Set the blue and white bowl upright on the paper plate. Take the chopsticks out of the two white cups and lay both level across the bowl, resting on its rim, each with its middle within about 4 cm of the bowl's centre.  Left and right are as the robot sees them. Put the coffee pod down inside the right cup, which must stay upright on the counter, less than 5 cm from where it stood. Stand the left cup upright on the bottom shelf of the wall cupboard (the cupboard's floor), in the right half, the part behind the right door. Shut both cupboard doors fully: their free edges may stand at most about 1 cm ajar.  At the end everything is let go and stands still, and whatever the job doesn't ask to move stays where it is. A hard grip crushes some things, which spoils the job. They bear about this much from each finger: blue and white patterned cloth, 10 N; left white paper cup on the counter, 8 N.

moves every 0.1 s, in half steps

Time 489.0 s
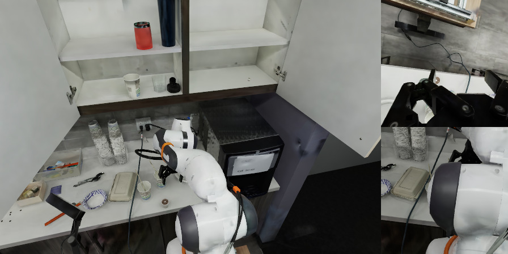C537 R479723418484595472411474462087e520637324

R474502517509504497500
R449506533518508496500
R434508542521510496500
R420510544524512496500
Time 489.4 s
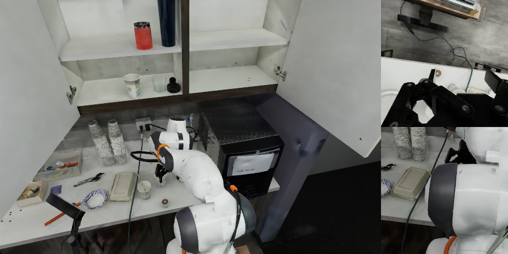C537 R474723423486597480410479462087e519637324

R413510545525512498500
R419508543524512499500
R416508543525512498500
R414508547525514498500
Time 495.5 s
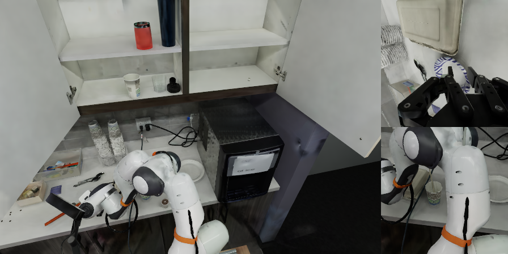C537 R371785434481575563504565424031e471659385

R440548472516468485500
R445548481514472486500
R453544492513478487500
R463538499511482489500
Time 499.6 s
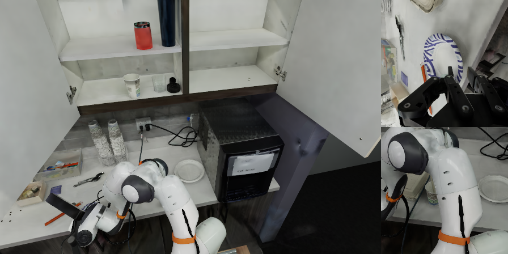C537 R360798412467571562537570439031e460666382

R503502477498492507500
R503498480498494507500
R502496484498496507500
R500496486498496507500
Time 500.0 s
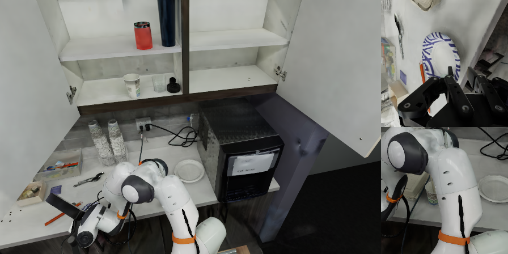C537 R360798411466571561538570440031e460666382

R500496486498496507500
R502496487498496507500
R503496489498496507500
R504494493
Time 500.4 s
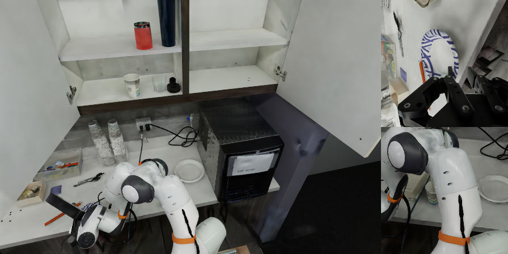C537 R360799409463571560537571440031e460666381

R504494499
R504492501
R503494503
R501498504
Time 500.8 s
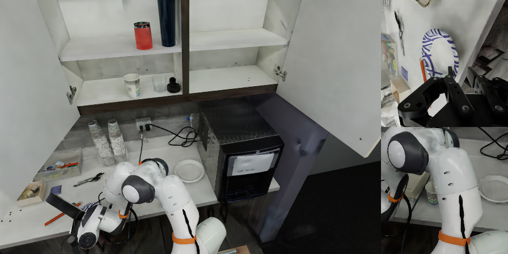C537 R360798409462570560537571440031e461665381

R501502504
R500504503
R501504501
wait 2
R488520517
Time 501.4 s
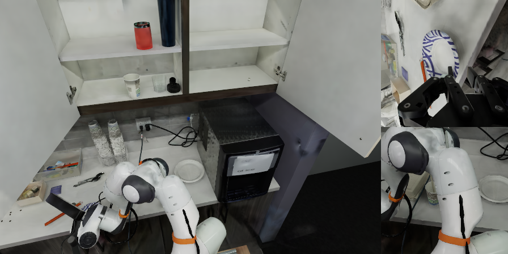C537 R361798409462570560537571440031e461665381

R478538532
R470552543
R463560545
R458562538
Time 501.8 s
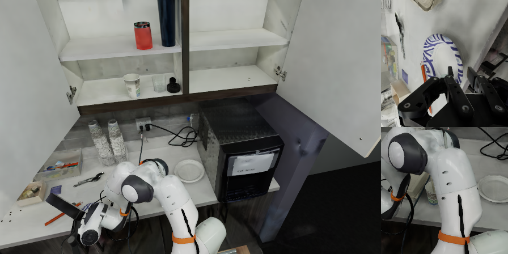C537 R360801415462570561537572441031e460668383

R463550525
R466544519499500499486
R469538517499500499486
R471536517499498499487
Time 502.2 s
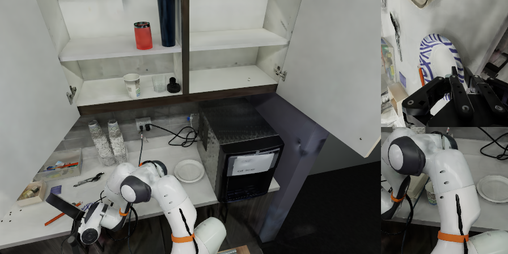C537 R357806417463570561536571439018e458673386

R473534515
R476530515
R474528517
R474524517
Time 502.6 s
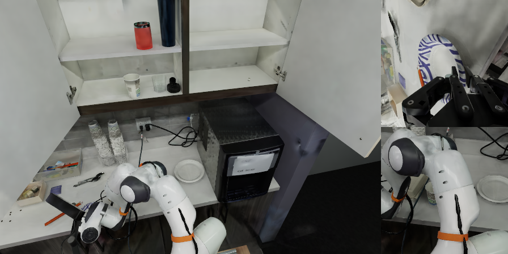C537 R356808419462570560535571439018e457675387

R473524518
R477522514
R479520510
R483520505
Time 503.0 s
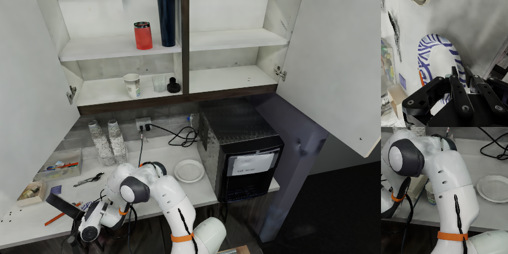C537 R355808421462570560535571439018e456676387

R484518504
R484518504
R484518504
R486518503
